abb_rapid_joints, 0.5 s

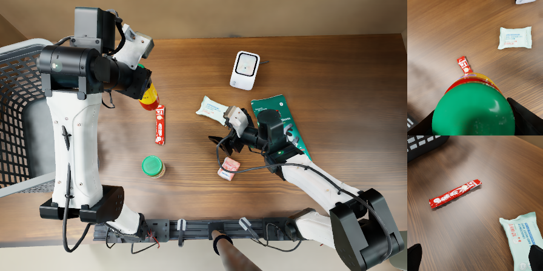R joints 24 82 33 17 -31 -15, 311 -18 152, 46 77 -45, 85 -53 -4, 93. L joints -6 101 131 -94 8 17, 355 189 366, 42 -19 -89, -44 -90 -1, 46. Camera 37 37 912, 31 0 -95, -1 -100 0
T_ROB_R: MoveAbsJ [23.8,81.6,33.5,16.5,-31.0,-14.8], vmax, fine, tool0;
T_ROB_R: g_MoveTo 93.3;
T_ROB_L: MoveAbsJ [-6.3,101.3,131.5,-94.4,8.0,17.2], vmax, fine, tool0;
T_ROB_L: g_MoveTo 46.0;

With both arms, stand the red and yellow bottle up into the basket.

T_ROB_R: MoveAbsJ [19.0,82.7,40.5,0.5,-37.8,-29.5], vmax, fine, tool0;
T_ROB_R: g_MoveTo 94.4;
T_ROB_L: MoveAbsJ [3.6,99.8,137.8,-95.5,7.3,15.7], vmax, fine, tool0;
T_ROB_L: g_MoveTo 35.8;
